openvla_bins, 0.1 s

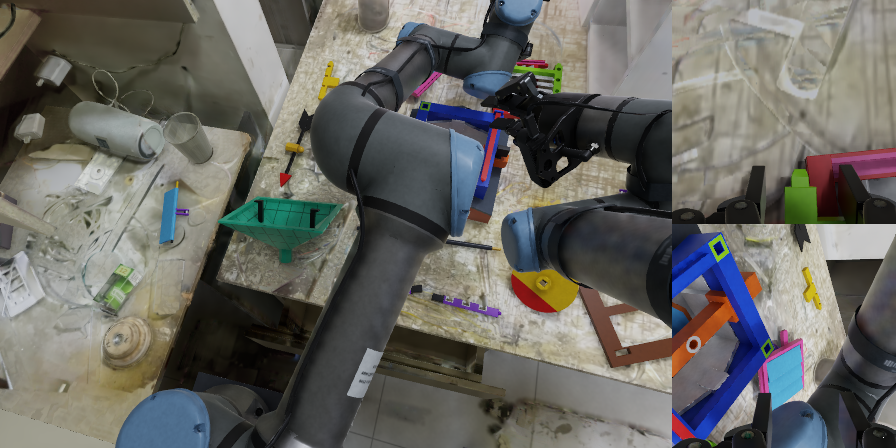R 254 -178 705, -44 -30 85, -50 -70 -51, 36. L 379 -396 1053, 21 -6 98, 96 19 -20, 40. Camera 885, -13 -40 -91

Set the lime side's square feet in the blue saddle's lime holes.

128 128 128 128 128 128 104 128 128 128 128 128 128 112
